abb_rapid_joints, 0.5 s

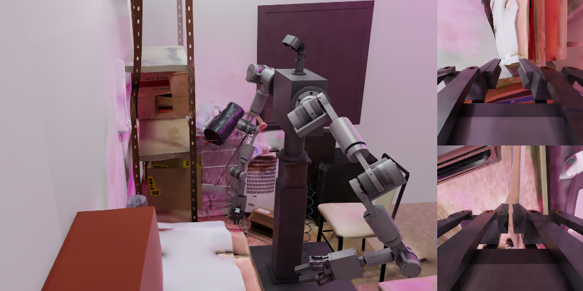R joints 106 -83 -144 -26 34 26 -30, 162 -421 -297, 10 -4 -99, 95 -31 11, 6. L joints 124 42 1 -57 92 105 -89, 106 690 164, 89 -25 -38, -36 10 -93, 31. Camera 514 1774 1060, -10 -93 -34, -99 11 0
T_ROB_R: MoveAbsJ [106.1,-82.6,-143.7,-25.6,33.7,25.6,-30.3], vmax, fine, tool0;
T_ROB_R: g_MoveTo 6.0;
T_ROB_L: MoveAbsJ [123.8,41.7,0.5,-57.2,92.2,104.6,-89.2], vmax, fine, tool0;
T_ROB_L: g_MoveTo 31.0;

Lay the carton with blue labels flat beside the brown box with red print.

T_ROB_R: MoveAbsJ [106.0,-82.4,-143.9,-25.7,34.6,25.0,-31.1], vmax, fine, tool0;
T_ROB_R: g_MoveTo 0.0;
T_ROB_L: g_MoveTo 31.7;
